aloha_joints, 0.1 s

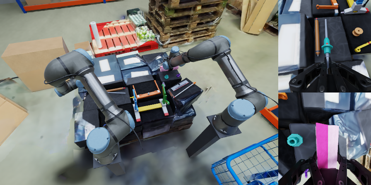R joints -74 -155 -74 -28 84 -73, 812 -326 73, 26 -2 -97, 97 -2 26, 69. L joints -61 -146 -91 -47 69 -235, 638 495 70, -3 -44 -90, -100 7 0, 9. Camera -264 245 1146, 59 -12 -79, -22 -98 -1
[-1.059, -2.552, -1.585, -0.814, 1.206, -4.099, 0.11, -1.283, -2.707, -1.296, -0.489, 1.460, -1.268, 0.79]

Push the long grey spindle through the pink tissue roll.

[-1.059, -2.552, -1.585, -0.814, 1.206, -4.099, 0.00, -1.283, -2.677, -1.307, -0.507, 1.460, -1.268, 0.79]
